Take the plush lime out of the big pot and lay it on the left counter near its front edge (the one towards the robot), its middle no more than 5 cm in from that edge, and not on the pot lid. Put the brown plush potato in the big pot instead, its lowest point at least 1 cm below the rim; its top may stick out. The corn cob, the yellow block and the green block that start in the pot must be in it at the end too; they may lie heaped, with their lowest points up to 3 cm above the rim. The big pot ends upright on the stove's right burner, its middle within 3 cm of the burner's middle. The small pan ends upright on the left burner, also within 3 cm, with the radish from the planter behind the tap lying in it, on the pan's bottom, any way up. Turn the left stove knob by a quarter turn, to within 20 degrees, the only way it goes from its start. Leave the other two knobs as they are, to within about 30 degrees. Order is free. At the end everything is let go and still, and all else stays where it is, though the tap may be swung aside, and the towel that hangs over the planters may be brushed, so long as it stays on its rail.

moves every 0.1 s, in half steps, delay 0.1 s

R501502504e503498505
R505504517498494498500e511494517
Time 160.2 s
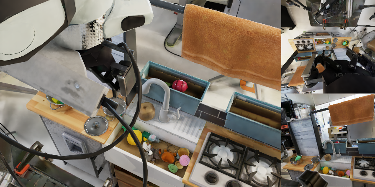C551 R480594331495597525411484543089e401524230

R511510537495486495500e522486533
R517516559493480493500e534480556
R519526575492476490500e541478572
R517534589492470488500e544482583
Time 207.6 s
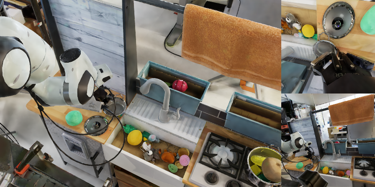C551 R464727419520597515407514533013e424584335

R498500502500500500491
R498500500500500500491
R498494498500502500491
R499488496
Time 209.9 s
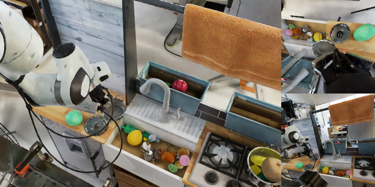C551 R466712404521597514408515536009e423565328

R551496461502504500491
R554496464500504502491
R553498468500504502491
R555498470500504502491
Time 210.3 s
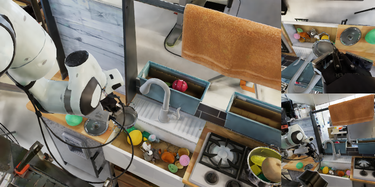C551 R480711395521597513410514540009e430563325

R555500472500504500491
R555500472502504500491
R555500472502504500491
R555500470
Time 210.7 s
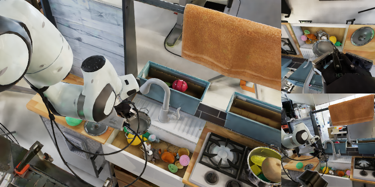C551 R490711389522597513411515543009e437562323

R555500472500504502491
R556498477
R556500475500504502491
R556502475500504500491
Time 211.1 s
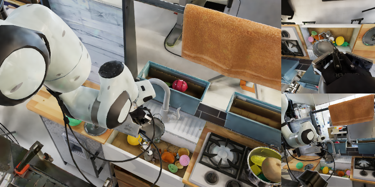C551 R503711383522597512412514546009e444563320

R556502475500504500491
R557500479502504500491
R559500479502504502491
R561502480500504502491
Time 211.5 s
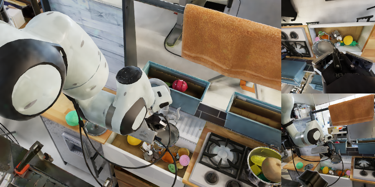C551 R517710376523597511414514550009e452565316

R560502486
R560502488500502500491
R562502488502504502491
R564502488
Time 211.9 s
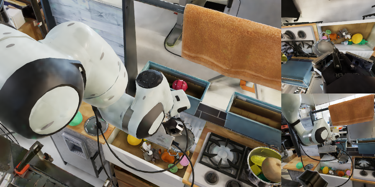C551 R531711372523597510416515552009e459568312

R564502495500502502491
R562502494500504500491
R560504496
R562502494502502502491
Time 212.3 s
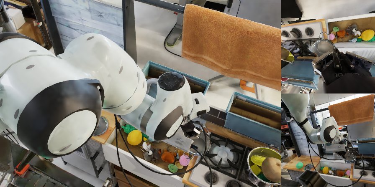C551 R543711371524597510417515554009e464572309

R567500493502504502491
R566500495
R562504496500502500491
R555504499
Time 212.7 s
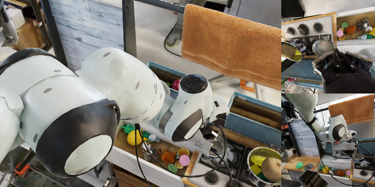C551 R558711368524597509418515556009e470579306

R537502499500502502491
R524512501
R520520502
R522522500
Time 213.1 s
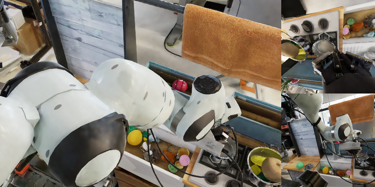C551 R565713368523597508419515557009e473585305

R520516500
R511506504
R503508505502502502518
R502514502502502500518
